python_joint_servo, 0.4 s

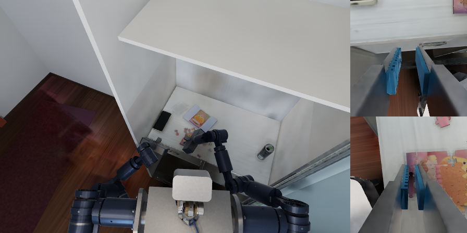R joints -62 113 82 -69 4 81 -44, 478 12 39, 22 43 -88, 87 -49 -3, 8. L joints -103 -96 145 -114 7 101 -28, 445 169 70, 43 -21 -88, -43 -90 1, 17. Camera -83 37 1326, 51 3 -86, 5 -100 -1
right.servo_j([-1.086, 1.979, 1.431, -1.212, 0.078, 1.418, -0.774])
right.gripper.move(0.008)
left.servo_j([-1.803, -1.682, 2.523, -1.983, 0.123, 1.767, -0.486])
left.gripper.move(0.017)

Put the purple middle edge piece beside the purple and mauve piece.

right.servo_j([-1.072, 1.943, 1.381, -1.175, 0.130, 1.385, -0.751])
right.gripper.move(0.000)
left.gripper.move(0.016)
